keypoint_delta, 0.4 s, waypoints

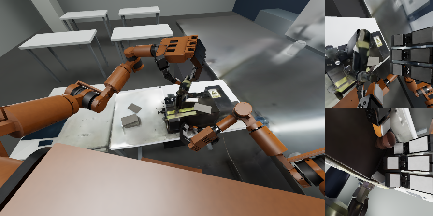R 176 689 345, -17 27 95, 96 27 10, 22, tips -133 -56 129, -135 -96 128, -96 -108 120, -75 -133 107. L 95 346 441, 10 99 4, 88 -11 46, 49, tips -132 60 129, -143 115 128, -118 142 127, -94 167 116. Base. Head 12 51. Camera 739, -2 79 61, 100 2 0

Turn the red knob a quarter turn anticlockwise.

R499500499490498498515498502t499500500i499499501m484485506r485485506 L500500500496500498504499502t500500500i501500500m501499500 B500500501 E499500
